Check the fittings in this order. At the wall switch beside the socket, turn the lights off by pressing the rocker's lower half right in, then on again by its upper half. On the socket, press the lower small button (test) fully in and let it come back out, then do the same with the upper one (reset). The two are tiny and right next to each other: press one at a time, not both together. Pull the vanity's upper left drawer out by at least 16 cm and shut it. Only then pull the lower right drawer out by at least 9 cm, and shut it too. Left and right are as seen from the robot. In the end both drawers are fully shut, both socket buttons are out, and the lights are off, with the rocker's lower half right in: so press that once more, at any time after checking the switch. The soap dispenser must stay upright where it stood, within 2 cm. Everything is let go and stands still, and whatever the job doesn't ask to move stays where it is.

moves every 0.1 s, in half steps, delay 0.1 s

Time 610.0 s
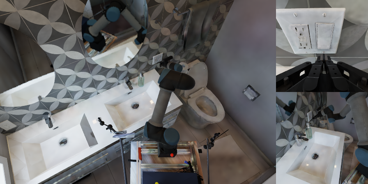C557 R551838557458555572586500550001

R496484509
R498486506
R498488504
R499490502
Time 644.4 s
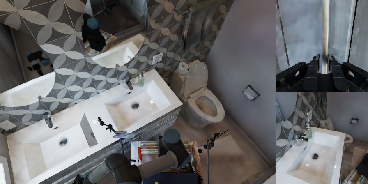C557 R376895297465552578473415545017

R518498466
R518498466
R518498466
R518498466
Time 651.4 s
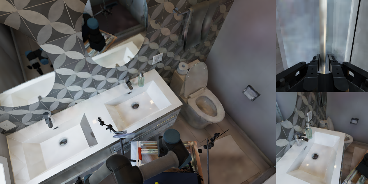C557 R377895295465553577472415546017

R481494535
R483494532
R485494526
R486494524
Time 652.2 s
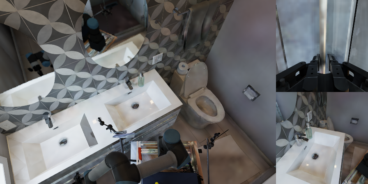C557 R373895302465553577472415546017

R488496519
R490494520
R491494518
R491494516
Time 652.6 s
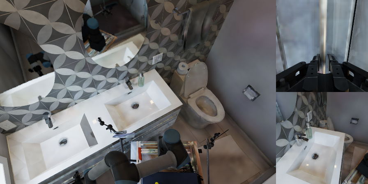C557 R371895305465553577472415546017

R492494514
R492494514
R492494514
R492494514
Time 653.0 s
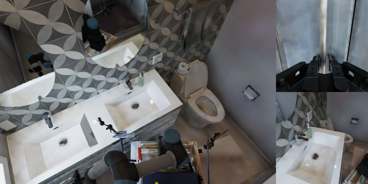C557 R371895306465553577472415546017

R492494514
R493494512
R493494512
R493494512
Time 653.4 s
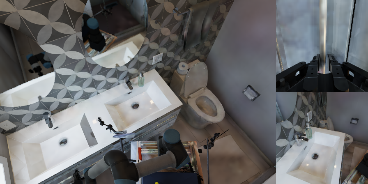C557 R370895307465553577472415546017

R493494512
R493496512
R493496512
R493494512
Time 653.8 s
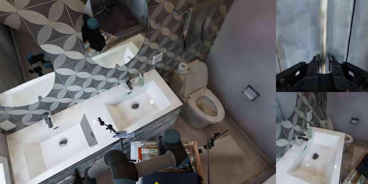C557 R370895308465553577472415546017

R493494512
R493496512
R493494512
R494494508
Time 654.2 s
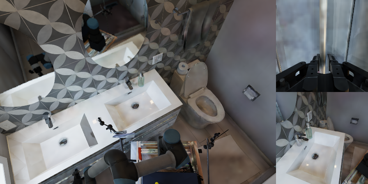C557 R369895309465553577472415546017

R495496507
R495494507
R495494507
R498494506
R498496506
R497496503
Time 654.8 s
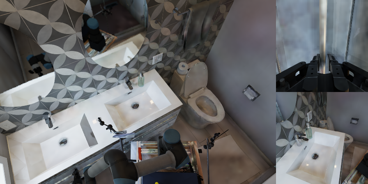C557 R369895309465553577473415545017

R497494503
R497496501
R497496501
R497496501
R497496501
R497496503
R497496503
R497496503
R500500500
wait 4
R499500502
hold
hold
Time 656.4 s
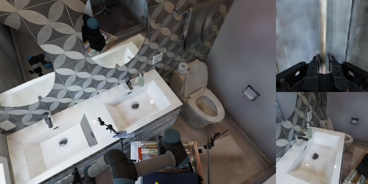C557 R368895310465553578473415545017

R499500502
hold
R498500504
hold
hold
hold
R498500504
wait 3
R498500504
R498500504
R498500504
R498500504
R498500504
R498500504
R498500504
R498500506
R498500506
R496500505
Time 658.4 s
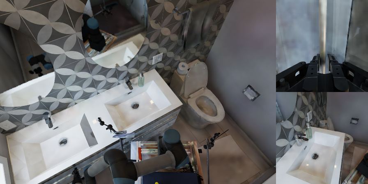C557 R368895311465553578473415545017

R500500500
hold
hold
hold
hold
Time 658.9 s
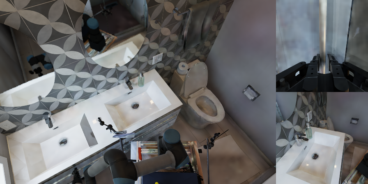C557 R368895311465552578473415545017

R500500500498500499515
R501498498498500499515
R502496494498500499514
R504492491
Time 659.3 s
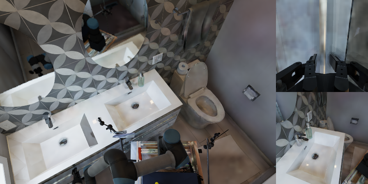C557 R368895311465553578473415545032

R512488481
R515484474
R521478465
R522474462
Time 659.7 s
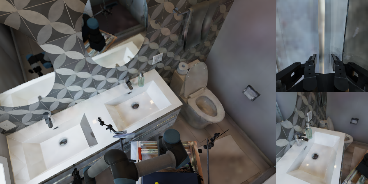C557 R370892307465552578474415546032

R522476462
R521478465
R514490477
R509496489
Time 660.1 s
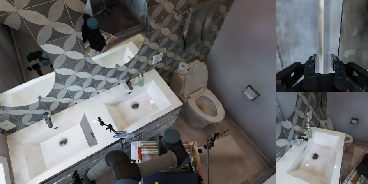C557 R373888302465552578474415546032

R504502495
R504502495
R504502495
R504502495
R502502496
hold
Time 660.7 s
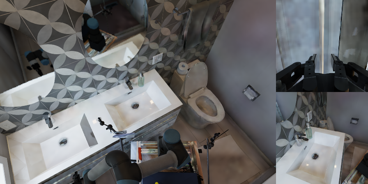C557 R373888302465553577473415546032

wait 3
R498480495
R490426483499500502500
R483350467498500504500
R485276457497498507500
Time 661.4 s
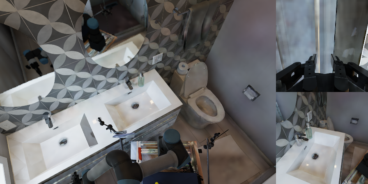C557 R372876299465553577473415546032

R499218454496498509500
R521182459495498511500
R521288476497500507500
R538286486497500507500
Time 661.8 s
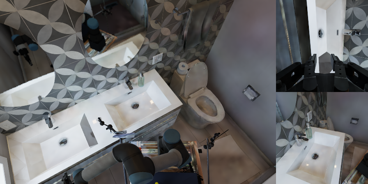C557 R374824292461553575478415548032

R561266493497500507500
R554296494498500506500
R562318502498498506500
R570328507498498506500
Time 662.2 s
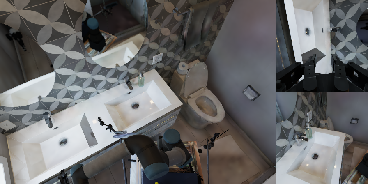C557 R383793291460553575479415549032

R588302513495498507500
R560380512
R527448507
R506488502
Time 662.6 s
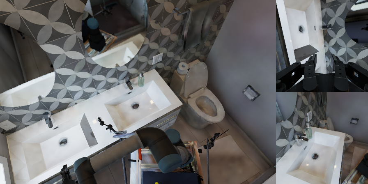C557 R395766293458553573481416551032

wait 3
R496500509500502500500
R491502537496510500500
R486502581492518499500
R485502630488528497500
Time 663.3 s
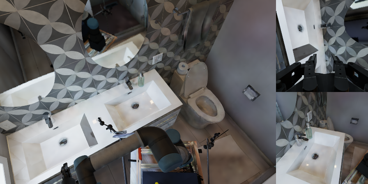C557 R394767299462555574484417553032

R488500670484536498500
R498502705479546498500
R515502731475554498500
R537502751473562497500
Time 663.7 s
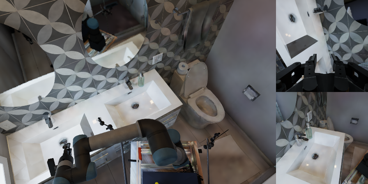C557 R394767339486566574502426567032

R561500761471568501500
R586498763471574503500
R613496756469578507500
R638494743469580507500
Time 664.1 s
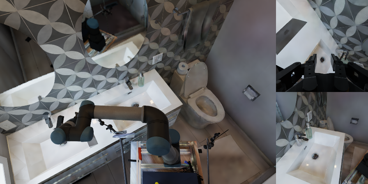C557 R407767381513578561532438572032

R657492723470584509500
R673488699469586511500
R683488671471588514500
R686484642474586515500
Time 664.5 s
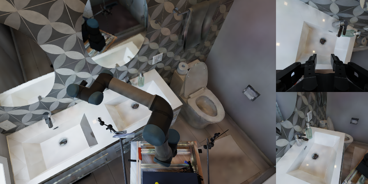C557 R437765419533589532571454554032

R680484615477584514500
R671482590479580515500
R658482568481576516500
R642480548483570515500
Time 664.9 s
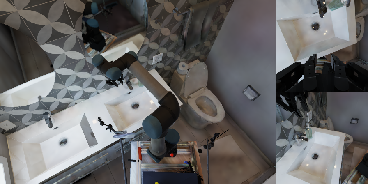C557 R469762438533594501593468516032

R623482533486562514500
R603484523488552512500
R581486514492544510500
R559490509493532506500
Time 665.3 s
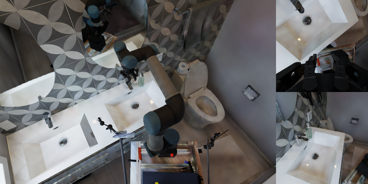C557 R489758443522596484596475484032

R535494504494520504500
R514498502497508503500
R504498500
hold
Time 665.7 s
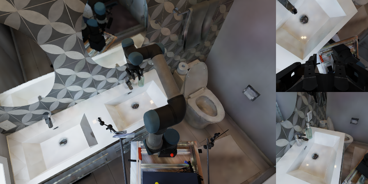C557 R493758443519596479594476477032

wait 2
R505506509498504499500
R521524533494512498500
R544550566487524495500
R576580599479538493500
R607608622471550492500
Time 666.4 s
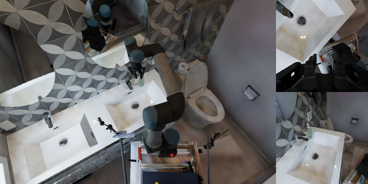C557 R503767456517593468588471463032

R642634632464560492500
R675654631460566492500
R707672616456572492500
R733686592452576495500
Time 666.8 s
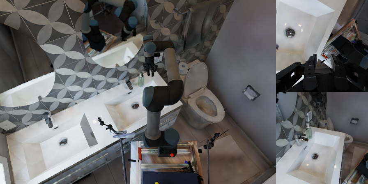C557 R530791477505583444569457442032

R652624550468550498500
R662628528468550500500
R687648508462558502500
R665632503469550502500
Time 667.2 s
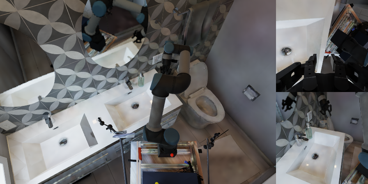C557 R569821484478565428542439432032

R655628482468548504500
R666640458465552507500
R713684430454568511500
R680666414460560512500
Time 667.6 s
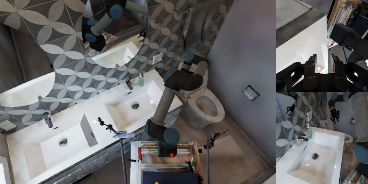C557 R600847475450547428522426437032

R645646411464552513500
R611620416471542512500
R577590430478532511500
R544556456486520507500
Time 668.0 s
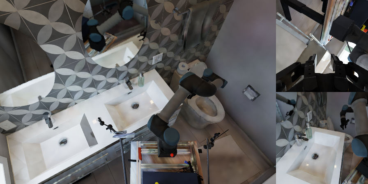C557 R620867461430531436512417446032

R517526481492508503500
R502510494
R498504499
R498504499
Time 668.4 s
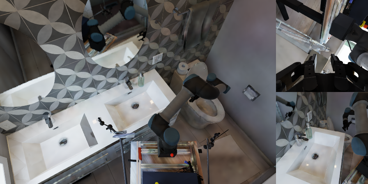C557 R621869460428530437512416447032

R500504500
R499504497
hold
hold
hold
